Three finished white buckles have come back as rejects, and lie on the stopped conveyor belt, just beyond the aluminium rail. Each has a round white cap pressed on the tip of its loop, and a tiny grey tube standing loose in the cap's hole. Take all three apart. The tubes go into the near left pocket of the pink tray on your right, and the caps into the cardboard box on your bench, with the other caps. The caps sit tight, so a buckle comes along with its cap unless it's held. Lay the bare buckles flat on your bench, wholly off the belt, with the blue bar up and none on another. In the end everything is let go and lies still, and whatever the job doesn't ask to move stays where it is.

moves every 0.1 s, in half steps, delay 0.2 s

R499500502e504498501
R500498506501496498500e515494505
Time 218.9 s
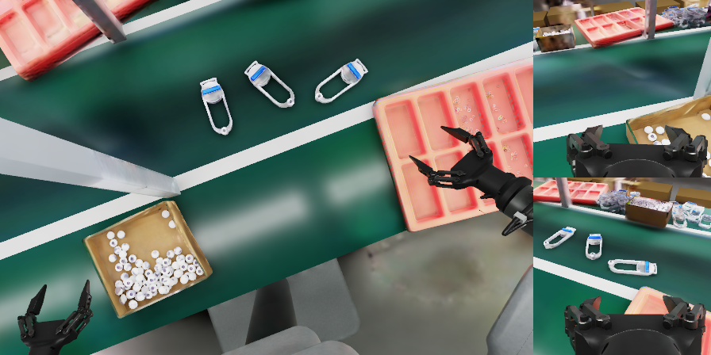C585 R580679285448558563574494567090e590663156 L392684211489560579599501512089e446637078

R498496512499492496500e531486513
R498494518501490492500e546480520
R496492524500486489500e559470525
R493492527498482489500e572460536
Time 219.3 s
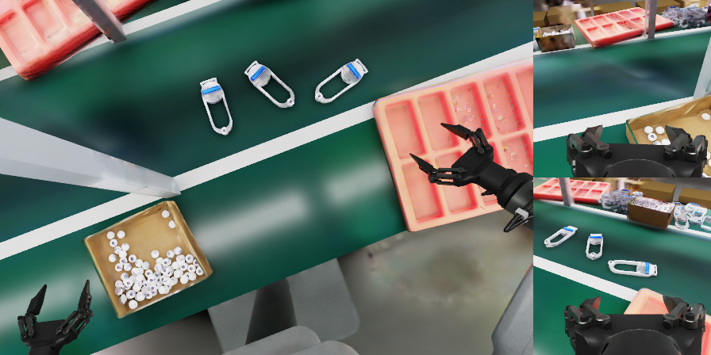C585 R579678286447559561572492569090e594661158 L392684211489560579599501512089e446637078

R491490533498478487500e582450546
R487492536497476484500e587440554
R484496539496474482500e590428563
R478498539497472480500e589418573
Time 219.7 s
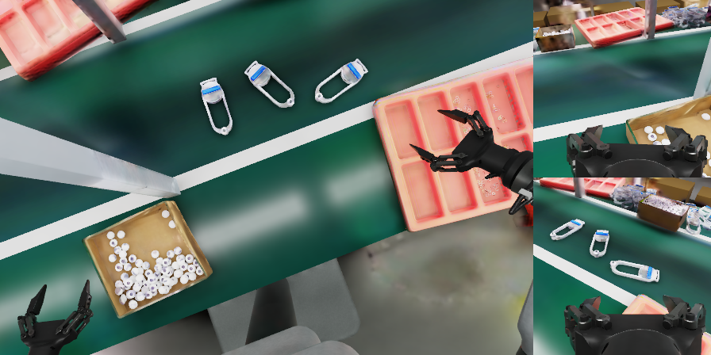C585 R578676292445563554562488577090e608653165 L392684211489560579599501512089e446637078

R473504539495472479500e584408582
R470510538491470478500e577398595
R468514537490468475500e566390608
R464518536490470475500e551384615
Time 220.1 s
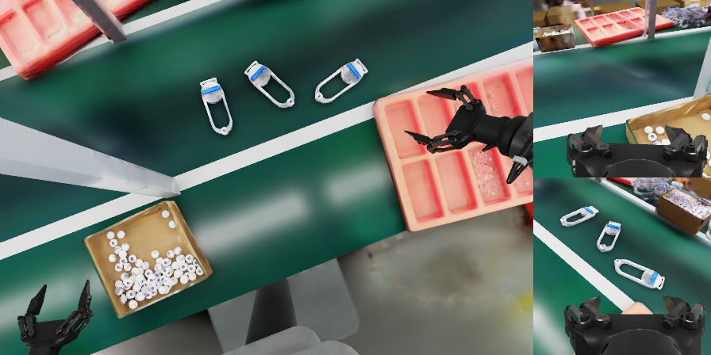C585 R573676300444572542545484588090e624637179 L392684211489560579599501512089e446637078

R461524533490470475500e534382620
R460530529488470473500e519380627
R460534529487470470500e500380633
R459538526487470470500e480384637
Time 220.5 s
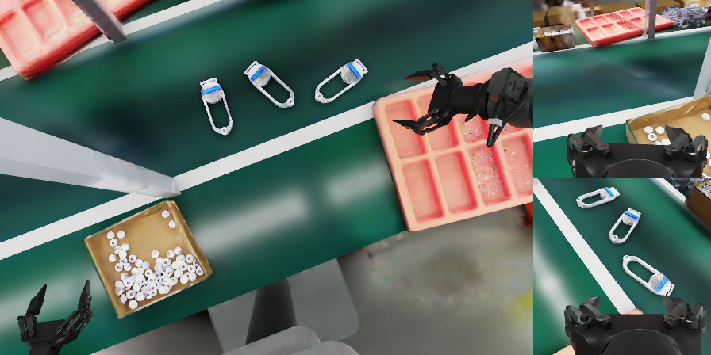C585 R566679307449582526524484596090e633615201 L392684211489560579599501512089e446637078

R459540526489472471500e462388633
R460542524491474471500e444398629
R457544521491474471500e429408625
R461542520493476470500e417416617
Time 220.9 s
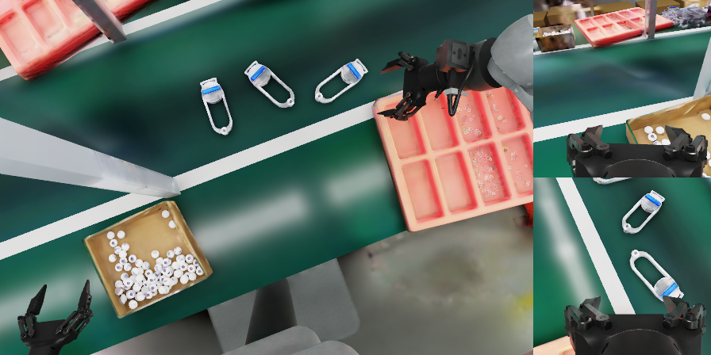C585 R557686313462592511504489599090e628593226 L392684211489560579599501512089e446637078

R459540522495476473500e405428609
R460542518497476473500e398440598
R459540520498478476500e395450588
R459536515497480478500e393460575
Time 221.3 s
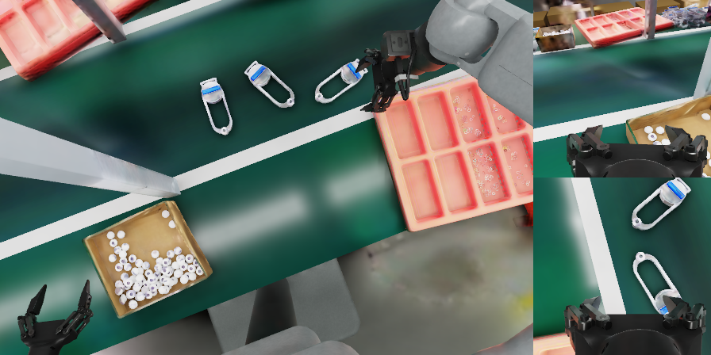C585 R549694317478597503487494599090e613578248 L392684211489560579599501512089e446637078

R461534516499482478500e397468565
R461532514502482482500e403476553
R464528511501484485500e413482542
R470522508500486487500e425488533
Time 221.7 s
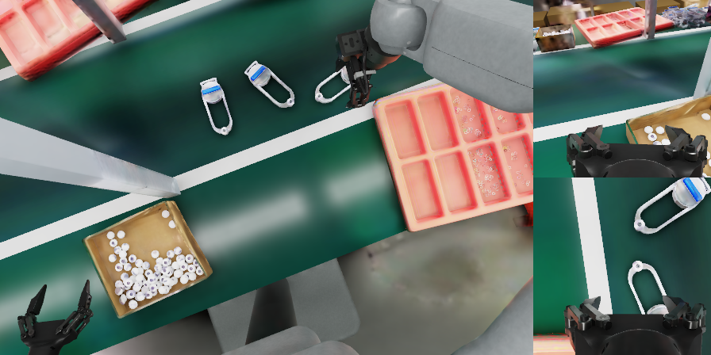C585 R541701321491600500474498597090e593571262 L392684211489560579599501512089e446637078

R474518508501488490500e438492525
R479514505501492492500e454494516
R489508502501496496500e473498510
R496504501e489498502
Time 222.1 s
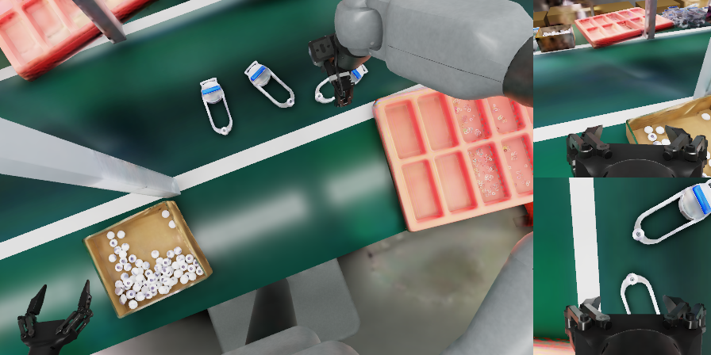C585 R535705322499600500466499594090e580568268 L392684211489560579599501512089e446637078

hold
hold
hold
hold
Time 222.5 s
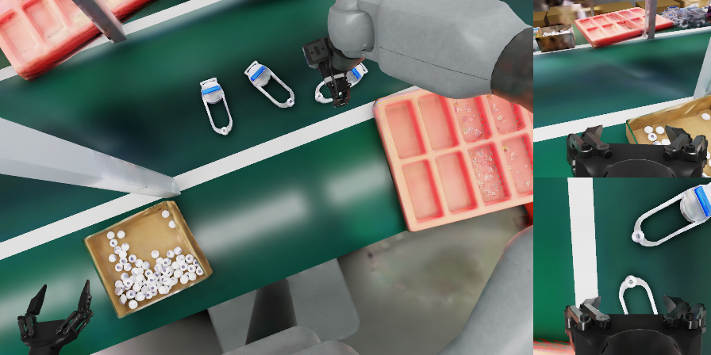C585 R534706323500600501465499594090e577568269 L392684211489560579599501512089e446637078

R496504499500500500460
R492508497500500500460
R489512496498500499460
R485514495498500499460
R484512497500500500464
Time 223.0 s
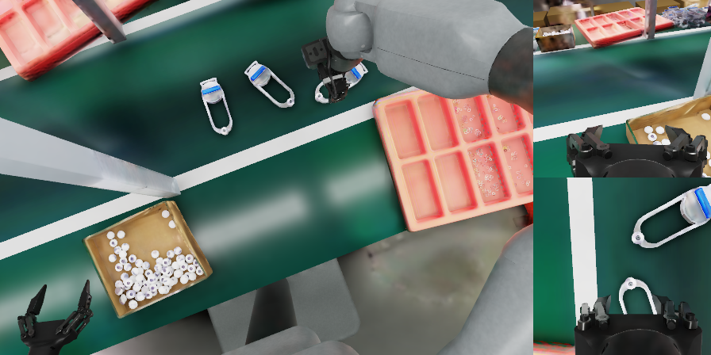C585 R533707322500600501465499594056e576568270 L392684211489560579599501512089e446637078

R486512497500500500476
R492516497500500500490
R496518499
R500518500
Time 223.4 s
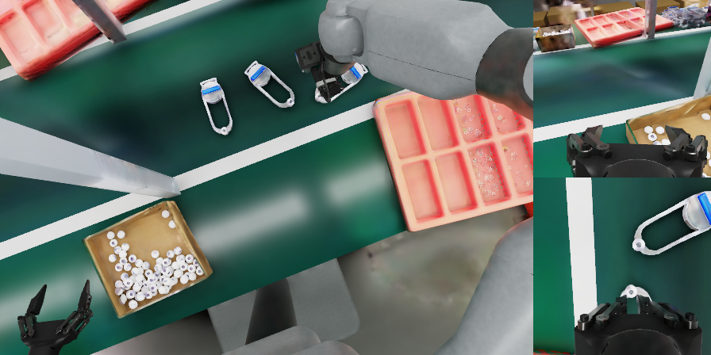C585 R531709321500600500465500593015e574570271 L392684211489560579599501512089e446637078

R499514502
R499510502
R497508501
R497504501
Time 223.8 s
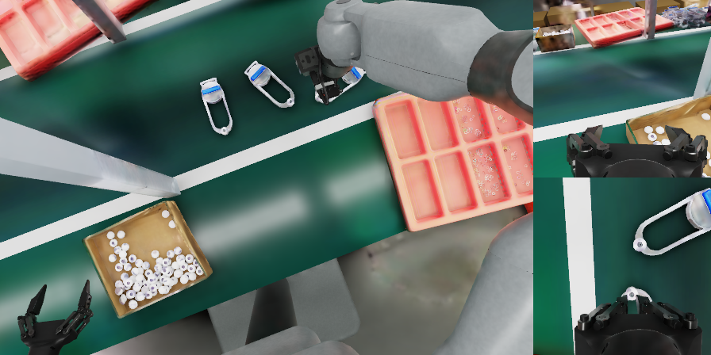C585 R531712321500600500465500594015e573572271 L392684211489560579599501512089e446637078

hold
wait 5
R498500499500500500495
R498500499500500500495
R500500500500500500495
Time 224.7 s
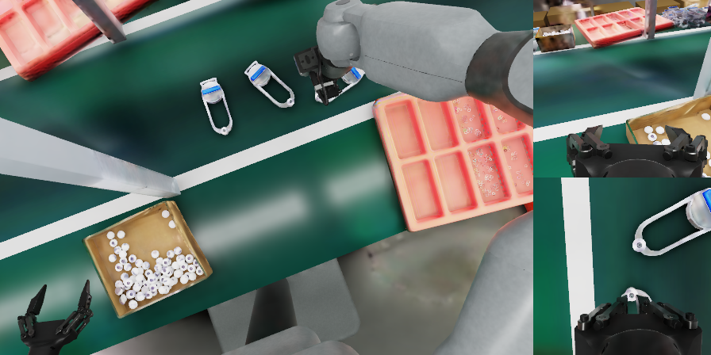C585 R531713322500600501465499594014e573572272 L392684211489560579599501512089e446637078

R500500500500500500495
R500500500500500500495
hold
hold
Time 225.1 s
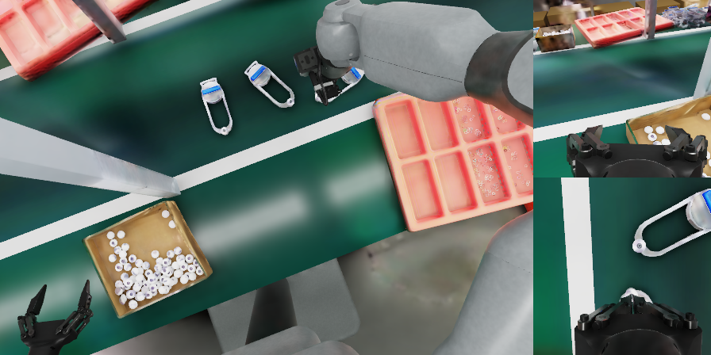C585 R530713321500600501465500594004e573572272 L392684211489560579599501512089e446637078

hold
R500484500
R500466500500500500509
R523456483498498499500
R548456466495498496500
R573474443491496495500
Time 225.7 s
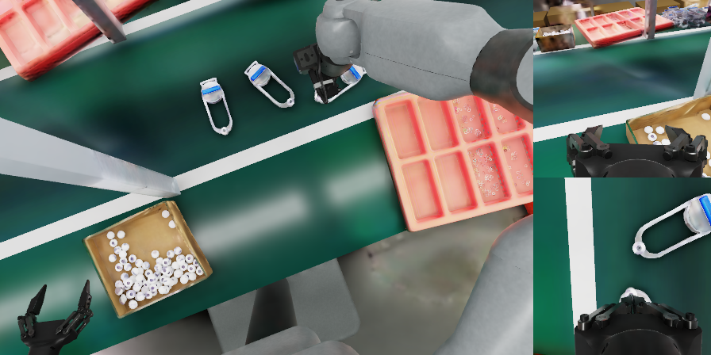C585 R530709321500600500464500593004e575570270 L392684211489560579599501512089e446637078

R581490433489496496500
R588500425487496495500
R587500427487496493500
R585498426487496495500
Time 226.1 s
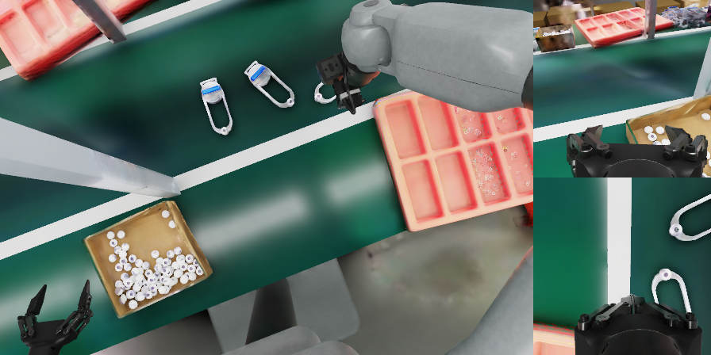C585 R546705307504600492460509591004e585564264 L392684211489560579599501512089e446637078

R586498424487496495500
R586500424487496493500
R584500423487496493500
R584498423487496495500
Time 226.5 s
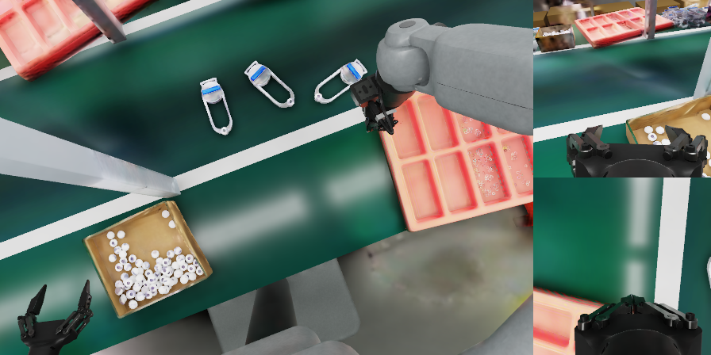C585 R563705293509598484457519589004e595562258 L392684211489560579599501512089e446637078

R583500425489496496500
R581502425489496494500
R580506422487496493500
R563524441489498496500e552534467
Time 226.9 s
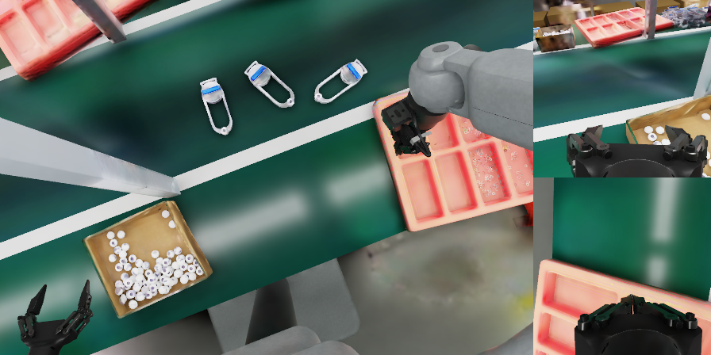C585 R578705280513596477455527585004e603561252 L392684211489560579599501512089e446637078

R547542457492498497500e548552479
R520548473
R510542482
R504524495
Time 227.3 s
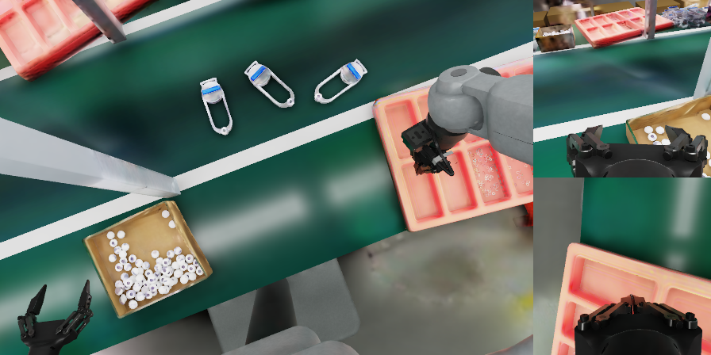C585 R589711269517594471454533582004e610566247 L392684211489560579599501512089e446637078

R503508497e510516495
Re511512493
hold
hold
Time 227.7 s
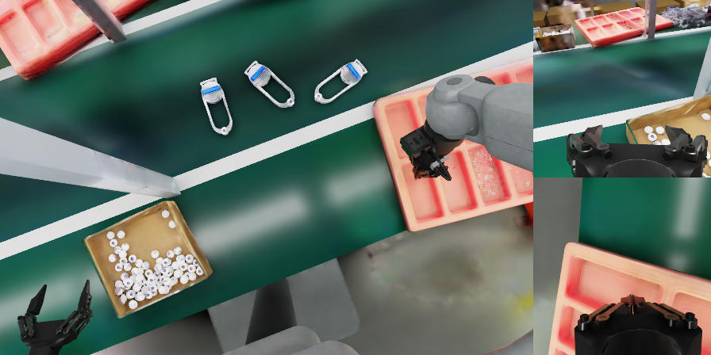C585 R590714268517594471454534582004e611569247 L392684211489560579599501512089e446637078

hold
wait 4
R500500500500500500514
R500500500500500500511
R500476500500500500507
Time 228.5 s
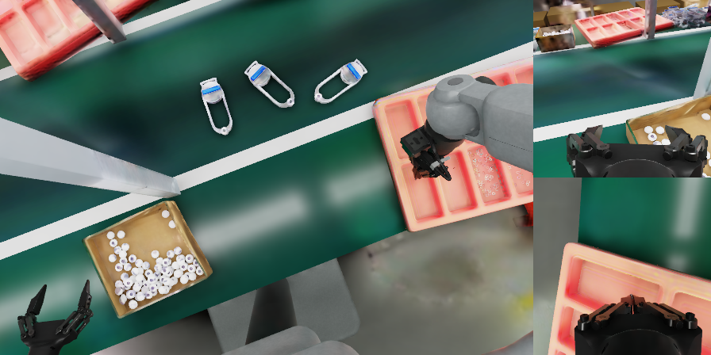C585 R590714268516594471454533582006e612569246 L392684211489560579599501512089e446637078

R499454502e530498462
R475456534504498506500e523506476
R448470564506498513500
R439484584508496513500
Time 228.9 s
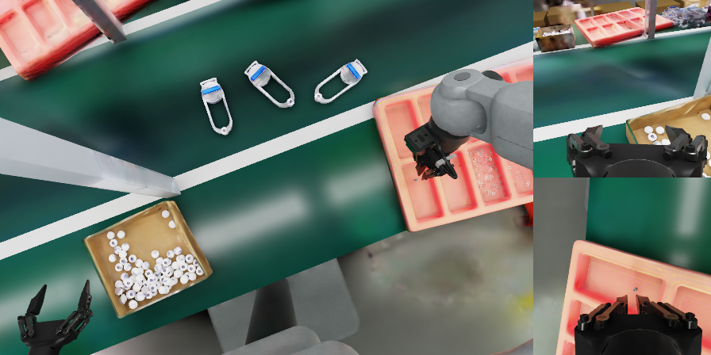C585 R590708269517594471454534582014e614568244 L392684211489560579599501512089e446637078

R441496590509494512500
R442502586507494511540
R442502588507494511540
R441504590509494512540
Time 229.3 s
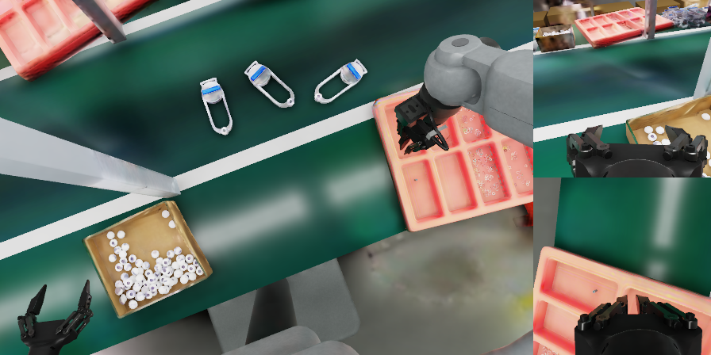C585 R578705286508597477449524582019e610569248 L392684211489560579599501512089e446637078

R440504587509494512529
R440502587507494511518
R439502589507496511508
R437504590507496511500
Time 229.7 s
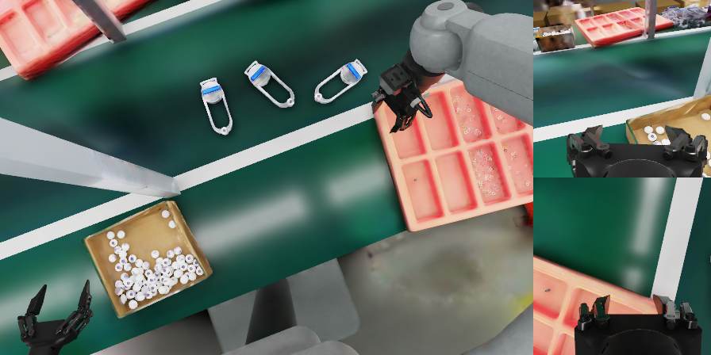C585 R566705304500598483444514582067e601571257 L392684211489560579599501512089e446637078

R438504586506494513500
R439506584507494511500
R442510581507496511500
R454520560504498508500
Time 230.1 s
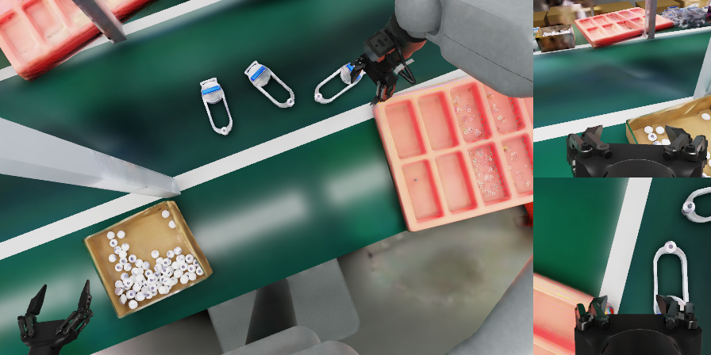C585 R554705322491599487441505580072e591574265 L392684211489560579599501512089e446637078

R471530541502498505500
R484524516
R493512502
R494502498
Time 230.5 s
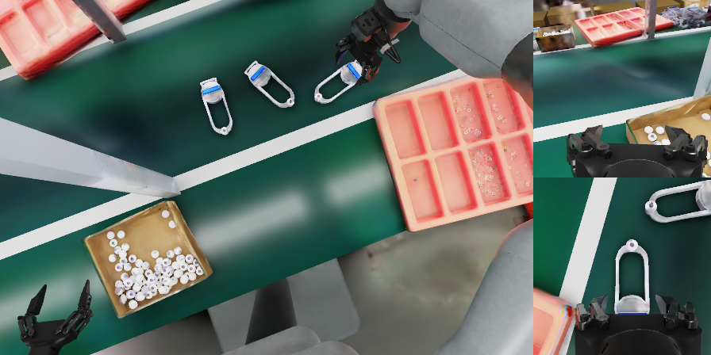C585 R546708333486599490439499579072e583580270 L392684211489560579599501512089e446637078

R494502498
R494502498
R496502499
hold
hold
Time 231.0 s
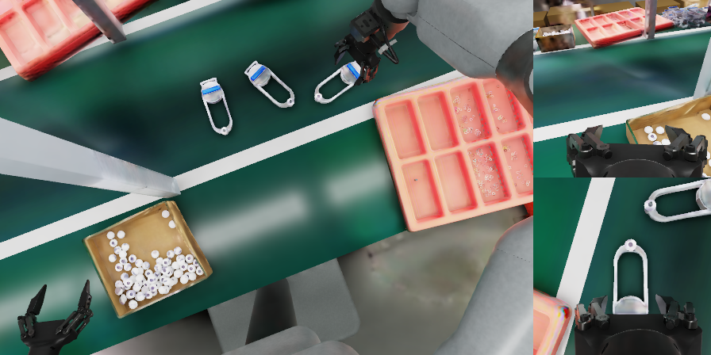C585 R546709333486599490439499579072e582581271 L392684211489560579599501512089e446637078

hold
R499514497
R497530497
R498536495
R499534496
R501524498
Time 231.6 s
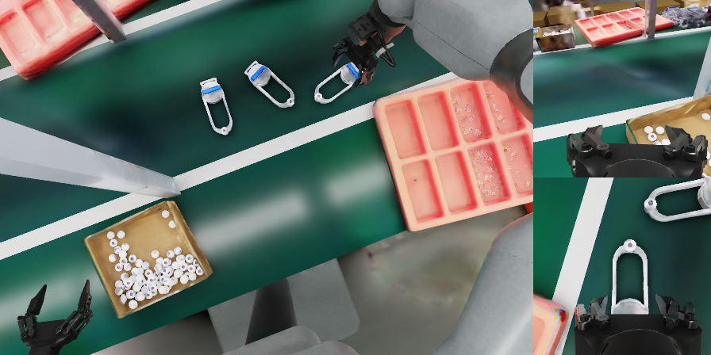C585 R545713333486599490439499579072e581583271 L392684211489560579599501512089e446637078

R503518499
R499508502500502500460
R500502500500502500460
R500500500500500500460
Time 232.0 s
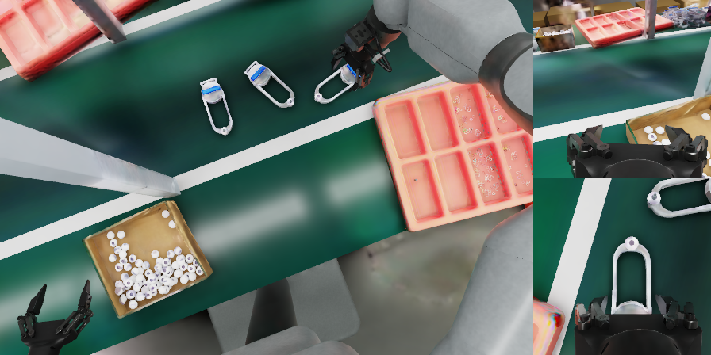C585 R545717332486599490439499579067e579585272 L392684211489560579599501512089e446637078

R502500501500500500460
R502500501500500500460
R502500501500500500460
hold
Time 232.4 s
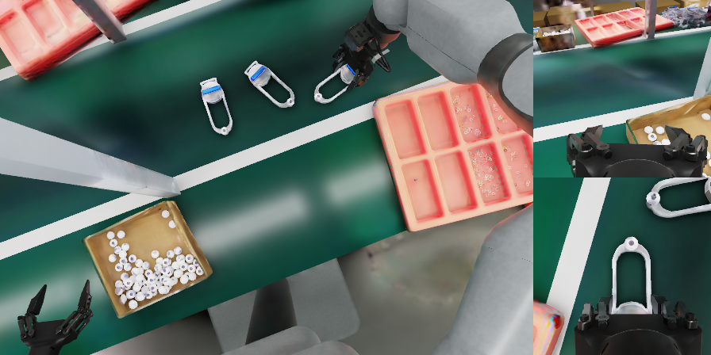C585 R545717333486598490439499579055e579585272 L392684211489560579599501512089e446637078

hold
R500482500 L514502507498504499460
R500462500 L529504514496506499460
R491440488500504500490 L553506529496512501460
R487430472 L571508540494518500469e436488501
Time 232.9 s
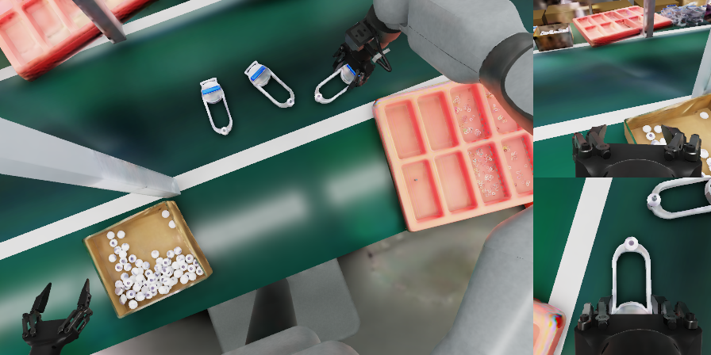C585 R545715332486598490439500579055e580584271 L394684211491561579599501511070e444637078

R466452439502508501490 L588510550492522499481e412492509
R453480418502510501490 L597516549490522499491
R445496396497508501490 L600512552490524499500
R446498401497510501490 L600510552489524500500e279424562
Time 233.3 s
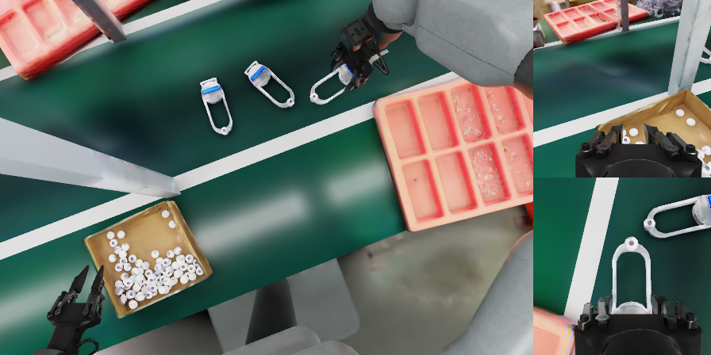C585 R540706325486599492444499583055e586575268 L408687219499565576600502499030e430635080

R444498400499512502490 L601518544487526502500e284428602
R444498400499510502490 L603518545489526500500
R445498398497510501490 L596516546490524503500
R444498400497510501490 L595516548489524502500e385492672
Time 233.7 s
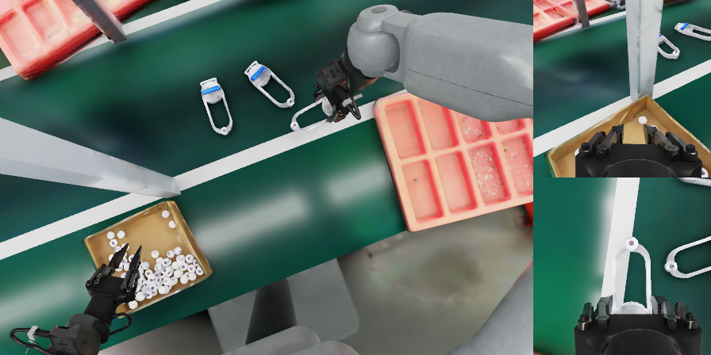C585 R529706306485599493451499587055e591571264 L427689230511571570599501484030e394626095

R440496399499510502490 L593516549488524504500e407492688
R442496399499510502490 L596518553487526506500e426494705
R445510404497508501490 L603522557487528508500e439480735
R449524410498508499490e465506522 L610524562486532510500e460478753
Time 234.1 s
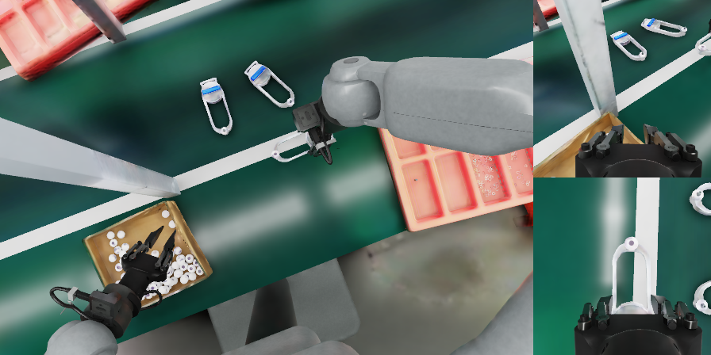C585 R518706287484599495460499591055e592570263 L445691238520575563596498471030e375626125

R468544434e454508528 L613530565487534514500e482470763
R487558459 L608534567486534516500e508464757
R501554479 L594540565488530517500e531466721
R501542485 L576540561493524513500
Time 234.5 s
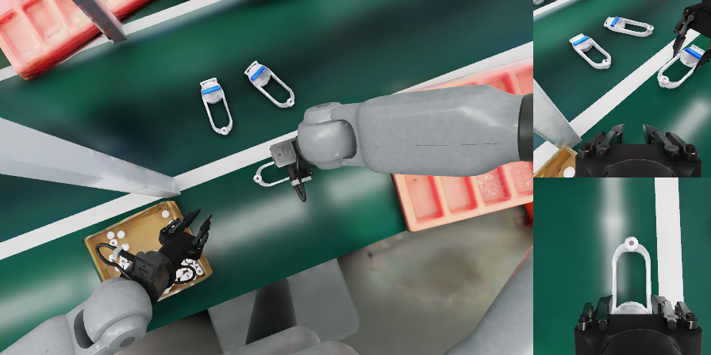C585 R509712273484599495464498593055e587572266 L469696249530581550588497453030e372626164

R498520495e469490510 L569548545493518508500
R499508497e468478508 L564550541494516506500e555492604
R506502502 L546542531494512504500e544484579
R506502502 L529532527497506503500
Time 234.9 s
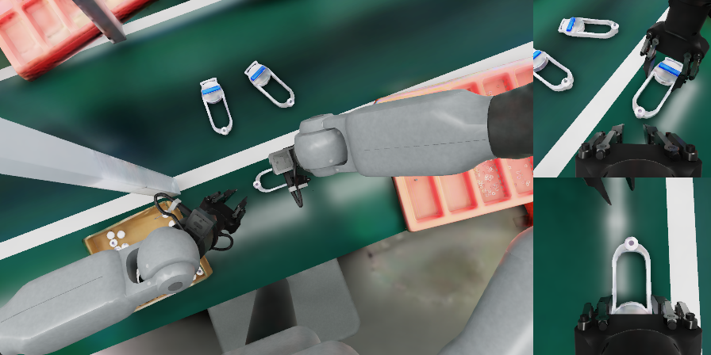C585 R508717271483598494464499593055e582574269 L486705259533585541580499439030e380623195

R506502500 L512518515
R506502500e489488500 L502506505e506490513
R506502500e489488500 Le501488509
R504502499
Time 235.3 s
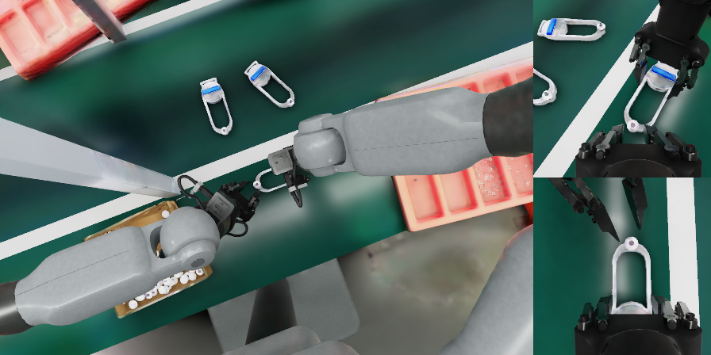C585 R508717271484599494464499593055e580573269 L489708262532586539578499437030e385622204

hold
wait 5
L504512506
L509524510
L507530509e517482529
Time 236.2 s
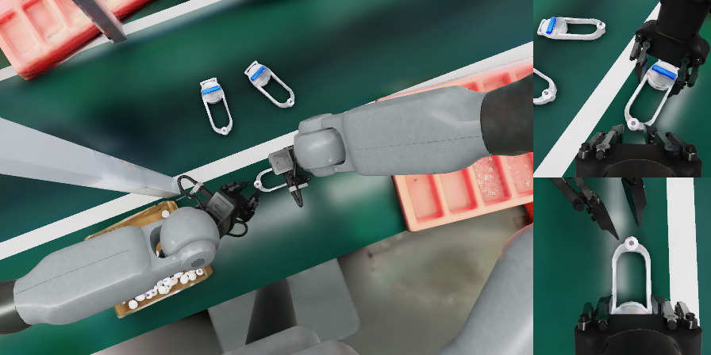C585 R509718271484599495464499593055e579572270 L489709262533586539578499437030e385621205

L506530508e518472534
L497520509
L496516505
L499510502499500502492e511470523
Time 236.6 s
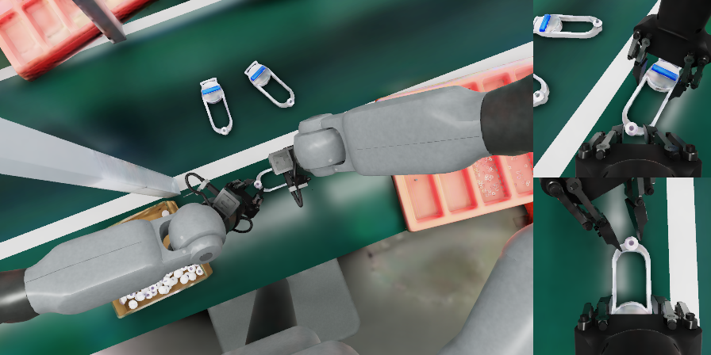C585 R509718271484599495464499593055e579572270 L491714264533586539578499437030e389618210

L500506500499500502492e513458530
L495502502501502503484
L496502501500502500485
L498502499500500500488e509470518
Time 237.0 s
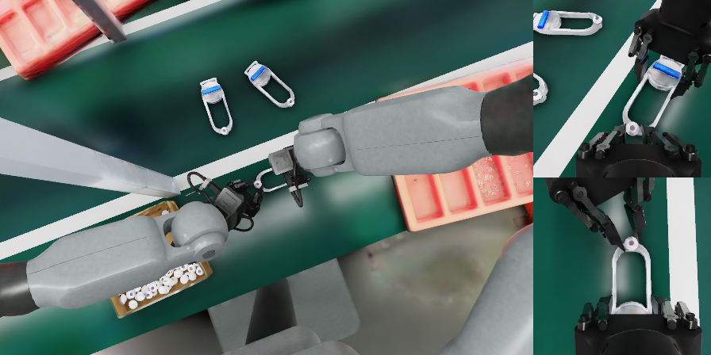C585 R509718271484599495464499593055e579572270 L491715264532586539578499437021e390614213

L499502497500500500489e513462524
L499496497499502502493
L498494499500500500493
L500486500500498500493
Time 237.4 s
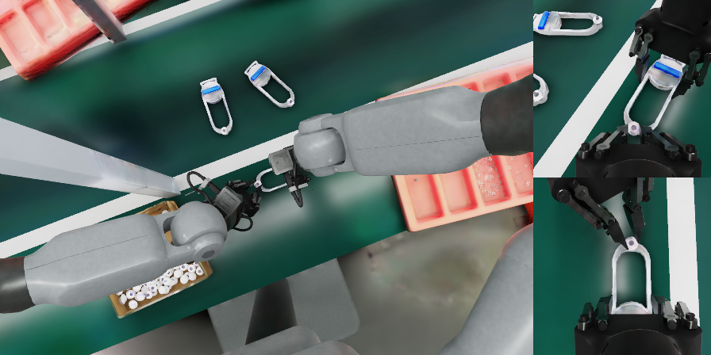C585 R509718271484599495464499593055e579572270 L491715265532586539578499437017e392609216

L500478500e507456515
L500472500e507446517
L498468499
L498480499
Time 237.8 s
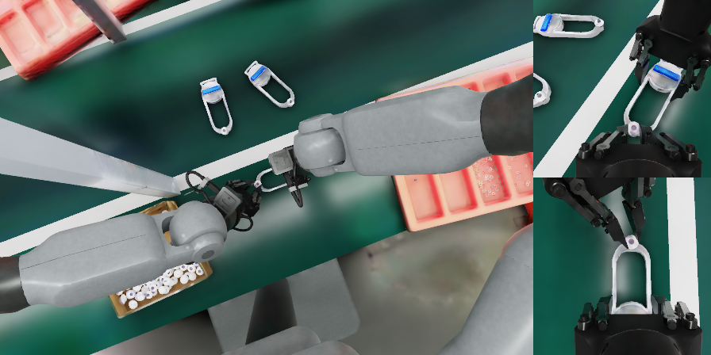C585 R509718271484599495464499593055e579572270 L491711264532586539578499437017e392606217

L497492501
L497498503
L497498503
hold
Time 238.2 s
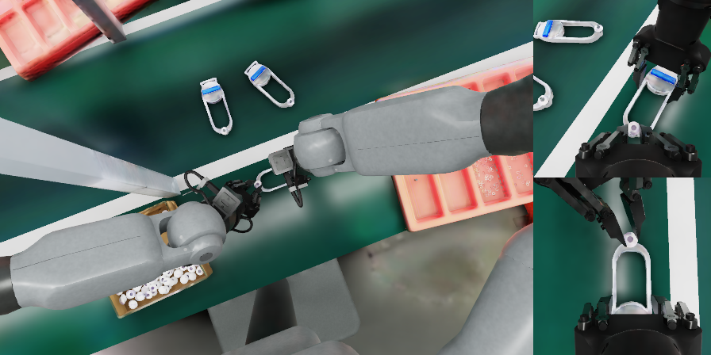C585 R509718271484599495464499593055e579571270 L491709264532586539578499437017e392602217

hold
hold
hold
hold
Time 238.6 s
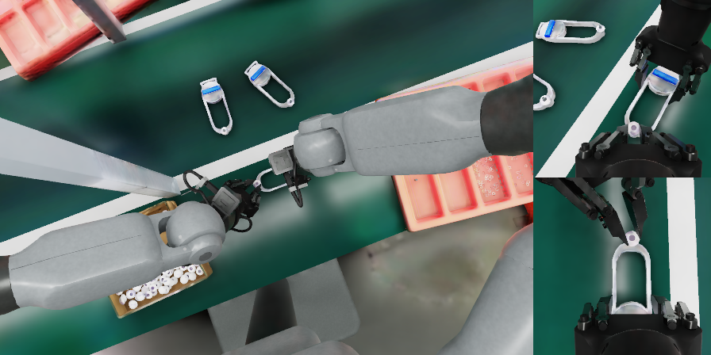C585 R509718271484599495464499593055e579571270 L491709264532586539578500437017e392601217

R503500499500502500514 L491476495
R503500499500502500514 L481452489497500501490
R501480498500502500512 L459436479
R494458500499500502505e496456488 L443430469499502504490
R494440523502496501500e489438483 L424456452494502504490e453422446
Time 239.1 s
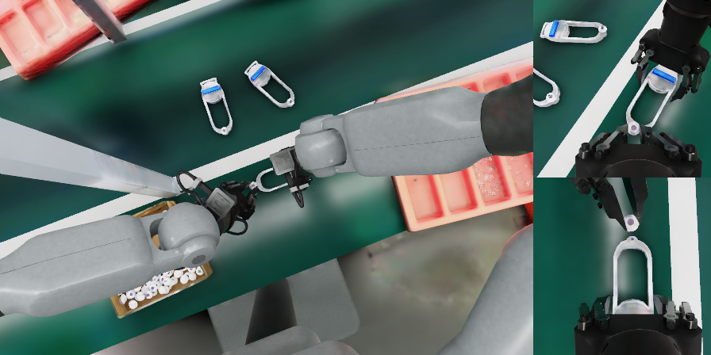C585 R510718271485599495464500593066e579570269 L488703262531587538578499438017e389596215

R498432548503490497500 L415478447494500504490e456428438
R497454582506486496460 L403496443494500506490
R499480606508482494460 L406500442494500506490
R506496610507480492460 L405502444494500506490
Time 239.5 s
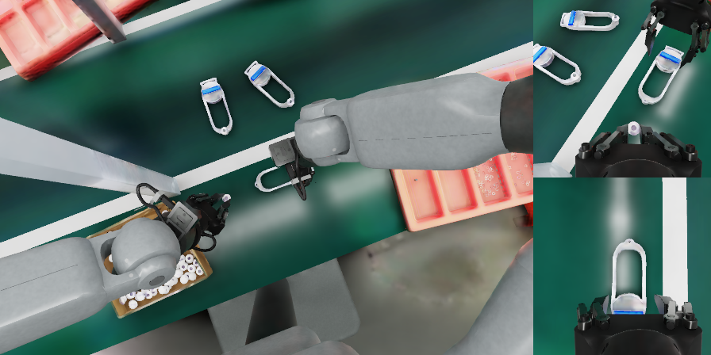C585 R510708275487599493460501592063e577562267 L472695253529589535578499437017e379583203

R505498608508480490474 L408500442494500506490e467454419
R505498608508480490486 L405500444494498506490e474452417
R503498607507478492494 L403500443494498506490
R505500601509480493500 L416528449492498504490
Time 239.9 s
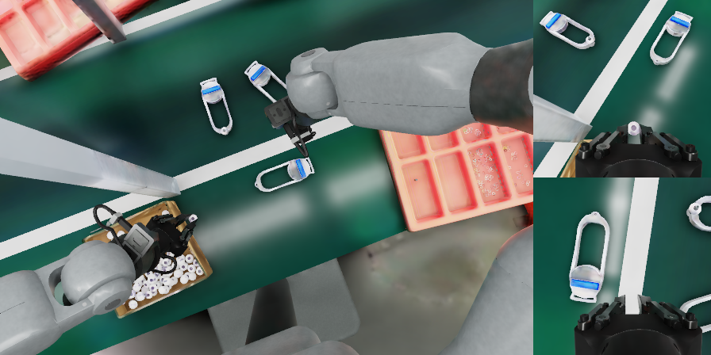C585 R512706296493600495448500585017e568561269 L453696242526592531577499437017e371577186

R503502594509484493500 L430552458494500504490
R500508568506488496500 L455572476e504504518
R499512551503490497500 L482582490e512514555
R498510523 L494566494
